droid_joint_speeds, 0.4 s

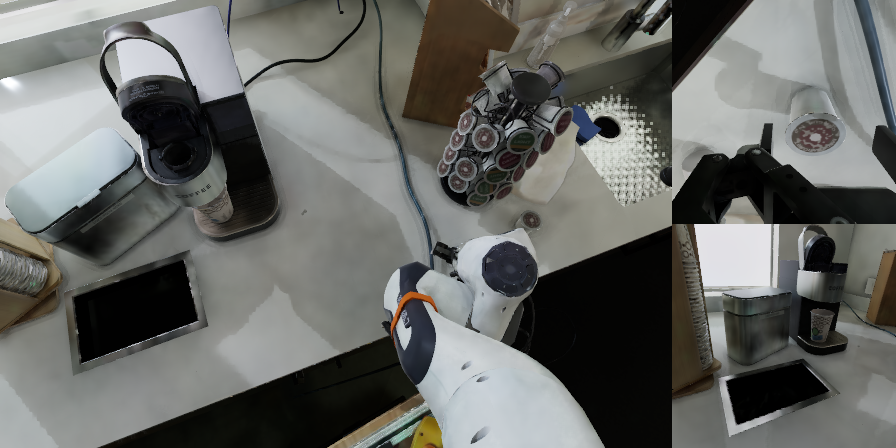R joints -49 -4 -3 -155 1 170 0, 301 -390 68, 20 -26 -94, 80 60 0, 74. Camera 226 -51 860, 32 -17 -93, -47 -88 0

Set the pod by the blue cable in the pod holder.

[-0.01, 0.08, 0.01, 0.02, 0.04, 0.06, -0.03, 0.15]
